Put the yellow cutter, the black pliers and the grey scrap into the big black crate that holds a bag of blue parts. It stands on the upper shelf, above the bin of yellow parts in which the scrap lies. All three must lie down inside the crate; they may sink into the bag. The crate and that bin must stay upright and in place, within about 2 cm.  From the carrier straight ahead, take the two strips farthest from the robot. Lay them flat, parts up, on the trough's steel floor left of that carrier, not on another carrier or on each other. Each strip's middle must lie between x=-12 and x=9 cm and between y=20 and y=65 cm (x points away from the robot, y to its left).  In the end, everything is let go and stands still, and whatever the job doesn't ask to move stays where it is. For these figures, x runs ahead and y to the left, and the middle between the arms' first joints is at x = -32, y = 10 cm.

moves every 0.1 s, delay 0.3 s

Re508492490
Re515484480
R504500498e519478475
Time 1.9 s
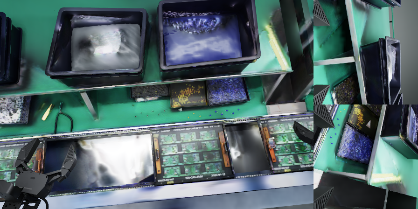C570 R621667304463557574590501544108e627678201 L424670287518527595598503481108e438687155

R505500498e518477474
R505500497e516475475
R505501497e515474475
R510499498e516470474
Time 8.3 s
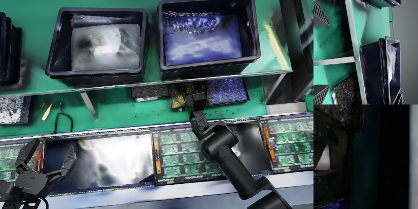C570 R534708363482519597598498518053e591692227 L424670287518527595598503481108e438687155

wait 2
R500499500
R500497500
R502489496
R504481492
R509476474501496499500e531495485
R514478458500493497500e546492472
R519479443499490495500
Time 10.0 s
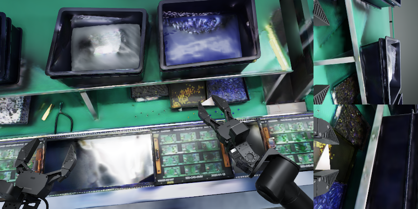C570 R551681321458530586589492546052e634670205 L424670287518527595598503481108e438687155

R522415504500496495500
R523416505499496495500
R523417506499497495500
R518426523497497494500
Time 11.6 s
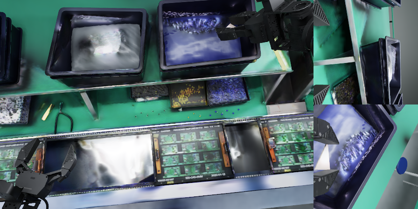C570 R555643366465575556577489563052e611576253 L424670287518527595598503481108e438687155

R499523502e499512510
R500511501
R498504500
hold
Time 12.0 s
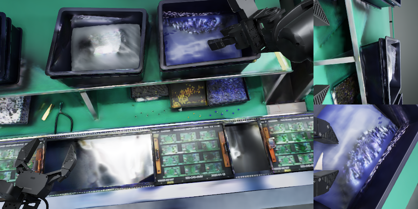C570 R554656368470581550578490562052e603579261 L424670287518527595598503481108e438687155

hold
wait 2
R499500500500499499516 L493507504497502502489
R500500500500500499516 L485514507495503503489
R501489498500500500514 L470526515490505506466
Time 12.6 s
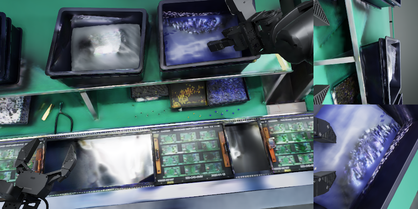C570 R554657368470581550578490562052e604581261 L424670287518527595598503481108e436686156

R501478497500500500506 L461536520486508508471e440476521
R502457498 L456540528485509509460e435469530
R502445496 L455542532485508509471
R507437494 L458541537486507508469
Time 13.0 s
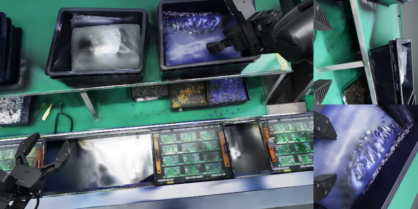C570 R555654367471582550577490563067e603579260 L414679292522541588596507472080e422681161

R512439490 L460539541487507507480
R530453479504500502500 L465536544489506505483
R545467470506500503500e553499460 L467533545491504505491
R558483462506501503500 L476525534493503503493
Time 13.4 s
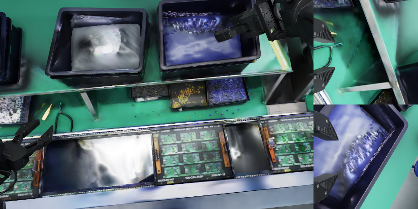C570 R557633364470582549577490563068e605573253 L396695306526560575591512459043e401668177

R554487459506500504500 L483517524495502502500
R553491459505500504500 L492508513
R552492461505500504500 L497502505
R538493471505500503500
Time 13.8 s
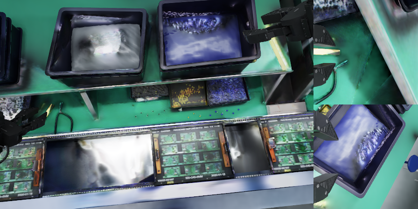C570 R578625351468577555578488562068e623575239 L386705320526569568588511454033e392659193

R526494480504500503500
R512496489
R504497496
hold
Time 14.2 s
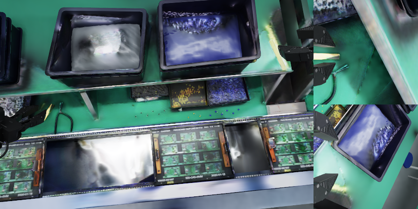C570 R595623339465572560578488561068e639585226 L385705321526569567588511454032e392658197

hold
hold
L502512503500501501500
L504525506500503501500
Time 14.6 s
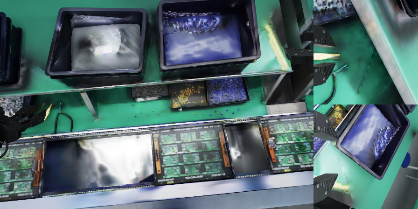C570 R596622338464571560578488561068e641588224 L385705321526569567588511454032e392659197

L506527506
L504521505
L502510505
L502506503
L501502502500500500474
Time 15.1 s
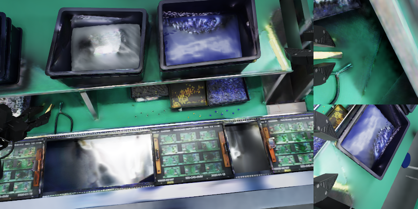C570 R596622338464572560578488561068e641588224 L386714323527570566586512451032e393661200

L500501501500500500474
L500501500500500500481
L501500500500500500493
L501500500500500500493
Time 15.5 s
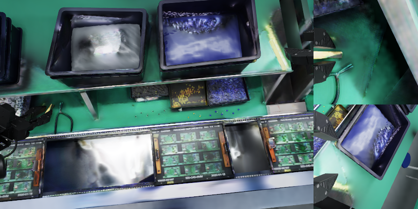C570 R596622338464572560578488561068e641588224 L386715324527570566586512451015e394662201

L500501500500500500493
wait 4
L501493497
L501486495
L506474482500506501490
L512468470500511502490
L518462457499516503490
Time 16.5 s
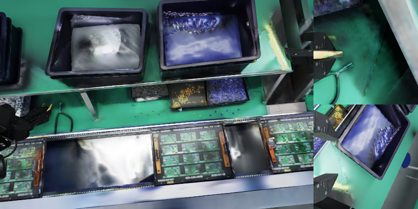C570 R596622338464572560578488561068e641588224 L387713323528570566586512451015e393660198

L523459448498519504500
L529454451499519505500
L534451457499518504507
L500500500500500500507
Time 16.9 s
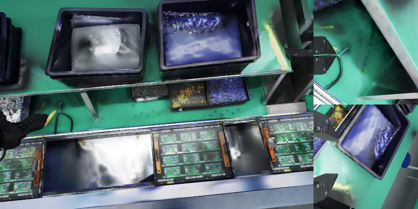C570 R596622338464572560578488561068e641588224 L395699307539572557574513434000e390654190

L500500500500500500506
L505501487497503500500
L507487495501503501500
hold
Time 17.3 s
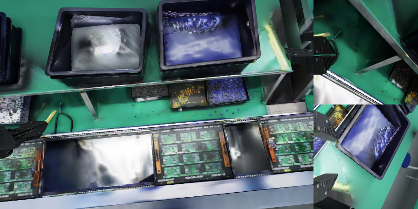C570 R596622338464572560578488561068e641588224 L400693299543574551567512426003e389651184

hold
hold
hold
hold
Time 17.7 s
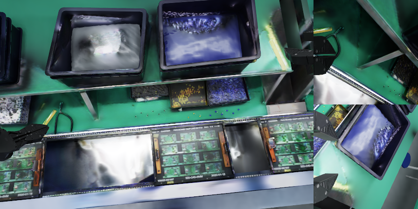C570 R596622338464572560578488561068e641588224 L402690298544574551565513425003e389651183

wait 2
L493508508501496499506
L487516516501492499506
L476531526501487498516
L469539534502483497514
L472537528502485497516
L481527521501489498509
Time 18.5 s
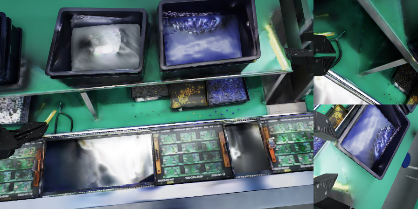C570 R596622338464572560578488561068e641588224 L396696304539572557572514433010e390652185

L491512511501494499506
L498504503
hold
hold
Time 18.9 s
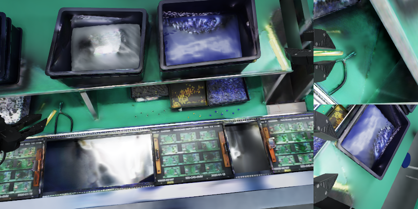C570 R596622338464572560578488561068e641588224 L388707313531570564583513446024e390654189

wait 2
L501508504
L502516508
L504521510
L504520510
L503514508
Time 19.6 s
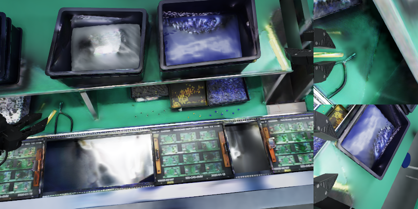C570 R596622338464572560578488561068e641588224 L388710314530570565583513446025e391656191

L502508505
L501503504
L501502502
L501501501500500500474
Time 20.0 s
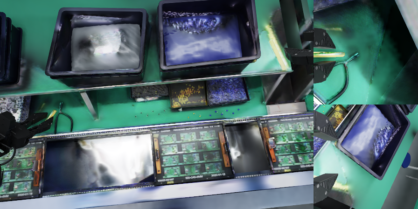C570 R596622338464572560578488561068e641588224 L389716317531570564583513446025e392658194

L500500501500500500474
L500500501500500500482
L500500500500500500490
L500500500500500500490
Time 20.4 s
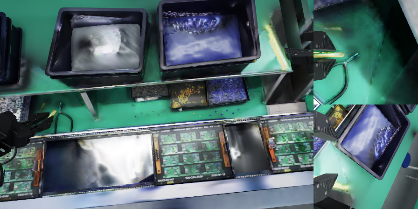C570 R596622338464572560578488561068e641588224 L389717318531570565583513446011e392659195

L500500500500500500490
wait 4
L501493498
L501486496
L506474485500503499490
L512467475499505498490
L519459463498508498490
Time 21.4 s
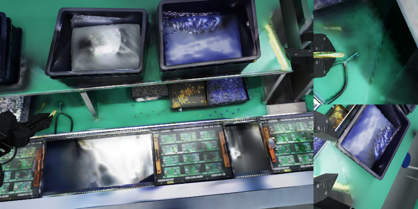C570 R596622338464572560578488561068e641588224 L390714317531570564583513446011e391657193

L524453457499509498490
L530448461500508498490
L536448466499507499490
L545447478500507500490
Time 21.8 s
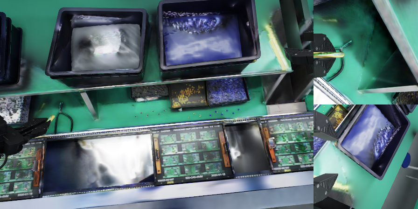C570 R596622338464572560578488561068e641588224 L397699304540570559578508438011e390654184

L551449487501506500490
L556452495501505501490
L556452501502504502490
L557453503503505502490
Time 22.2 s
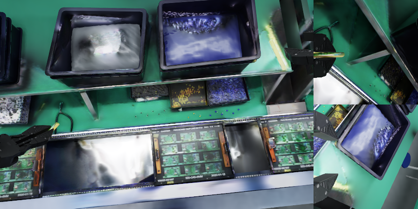C570 R596622338464572560578488561068e641588224 L415679294546570555573505432011e390652180

L557454503502505502490
L556454502502504502490
L554453503502503502490
L552455505501503502490
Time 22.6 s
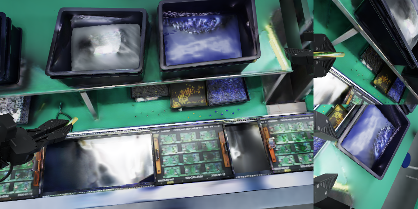C570 R596622338464572560578488561068e641588224 L438661295549570553569506428011e387641189

L551456507501502502490
L552462513501499501490
L554466519500498501490
L554474530498495500490
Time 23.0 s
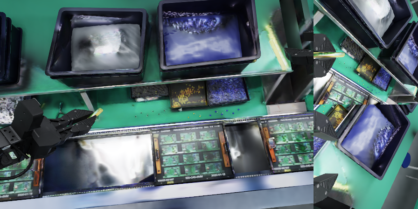C570 R596622338464572560578488561068e641588224 L462642297550569552565508425010e387613199

L553479539498492499490
L549489547497489499490
L548493552497487498490
L546497554497486497490
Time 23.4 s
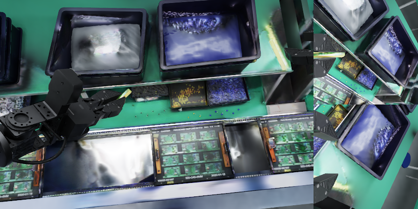C570 R596622338464572560578488561068e641588224 L484631308547570554571506430010e400584211

L545497555497486497490
L545497556497485497490
L545496557497485497490
L545500556497485497490
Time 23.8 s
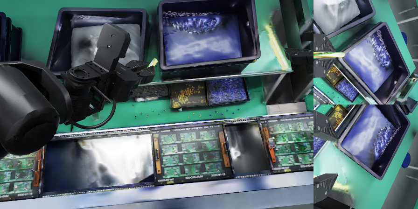C570 R596622338464572560578488561068e641588224 L502628330539571559584500445010e422571229

L545502556496484497490
L537520547495480496490e550534542
L529535539495476494490e537543539
L522552524493477493490
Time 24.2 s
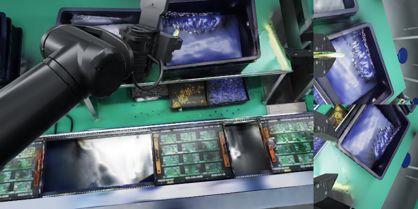C570 R596622338464572560578488561068e641588224 L519628352528573563594494466010e445573245

L519554516494479494490
L510542510496485496490e512534519
L506532505497492498490e504531516
L505522502498496498490
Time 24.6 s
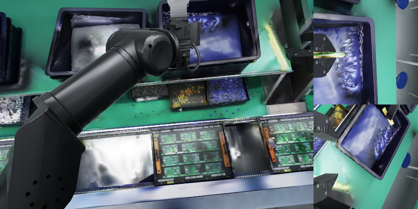C570 R596622338464572560578488561068e641588224 L527644365511575565599485500010e459586258

L503519500
L503510499500500499519
L502505499500500500519e496509504
L500501500500500500516e496508503
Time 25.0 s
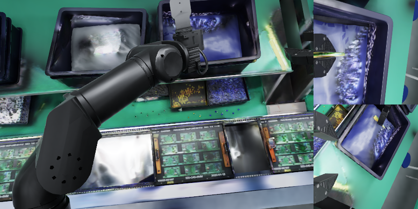C570 R596622338464572560578488561068e641588224 L528654367507577564598484508010e461595263

L502502498499500499506
hold
hold
hold
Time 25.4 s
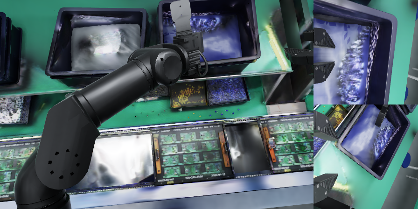C570 R596622338464572560578488561068e641588224 L528655366507577564598484508027e460597264

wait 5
L500491499
L499481498
L498462489
L496452479e478490496
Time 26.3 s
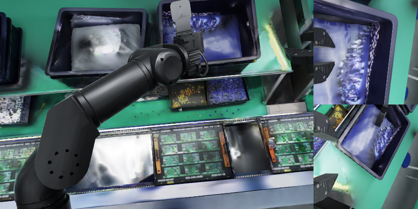C570 R596622338464572560578488561068e641588224 L528655366507577563598484508027e459596263

L495448463e466490494
L497454450499501497500
L496471438499502499512
L492486433499502500512
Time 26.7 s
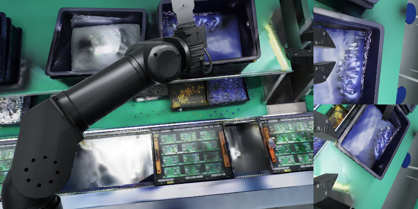C570 R596622338464572560578488561068e641588224 L526639358506577564598485510027e453592261

L492506429497502501521e463506494
L492512430497502501515e468511496
L498529434493503500520
L499538439491502502513
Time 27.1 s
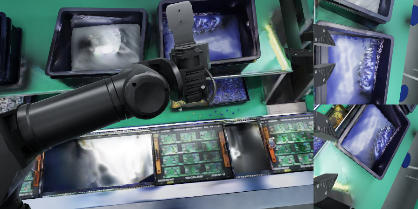C570 R596622338464572560578488561068e641588224 L523632332506578562598485510041e439588256

L503551451488502503515
L508558460486502503510
L510566469485501503511
L512569473484501503507
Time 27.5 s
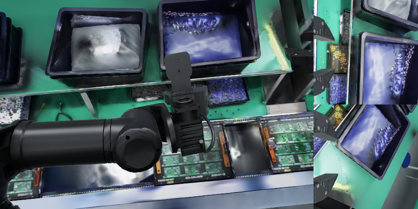C570 R596622338464572560578488561068e641588224 L524646309507585552599487509060e433593257

L512570477483501503508e517541519
L512570481484501503505e517547518
L512571483483501503505
L513571485483501503500
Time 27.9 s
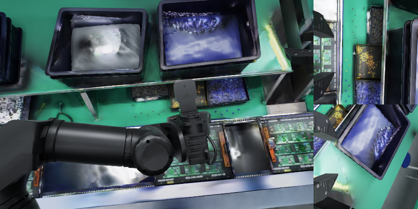C570 R596622338464572560578488561068e641588224 L529672298504594533599492509071e439603262

L512568491485500503500
L511565493486500503500e521552504
L507549496489500502500e514548501
L506536495491500501500
